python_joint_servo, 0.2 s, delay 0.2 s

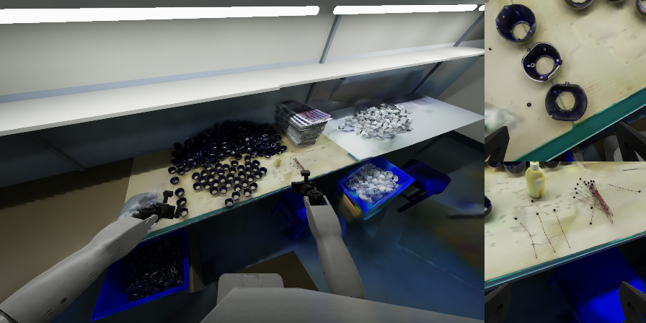R joints 5 -8 -1 98 0 -41 -1, 600 -292 197, 79 -9 -60, -1 -99 13, 89. L joints -15 63 -18 -98 65 32 -10, 462 458 143, 51 -6 -86, -14 -99 -1, 89. Torso joints -135. Base. Camera 157 62 913, 65 0 -76, 0 -100 0
right.servo_j([0.096, -0.133, -0.017, 1.716, -0.006, -0.708, -0.014])
right.gripper.move(0.089)
left.servo_j([-0.264, 1.103, -0.315, -1.719, 1.132, 0.554, -0.182])
left.gripper.move(0.089)
torso.move(-0.135)
base.move(0.000, 0.000, 0.000)

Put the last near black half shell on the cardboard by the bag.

left.servo_j([-0.275, 1.092, -0.305, -1.720, 1.119, 0.561, -0.180])
left.gripper.move(0.090)
